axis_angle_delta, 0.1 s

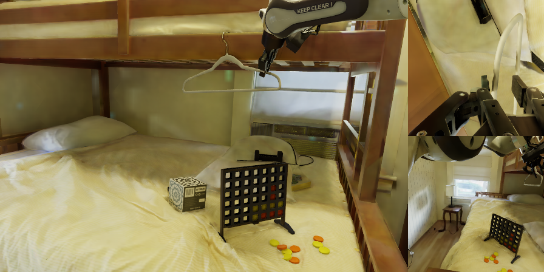R 781 -280 542, 47 -44 -77, -14 82 -55, 33. Camera 191 594 506, 70 -68 -21, -69 -72 4

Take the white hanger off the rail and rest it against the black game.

position: 0.6 -0.4 -0.7; rotation: 0.23 -0.71 -0.67 1.5; gripper: 3.4
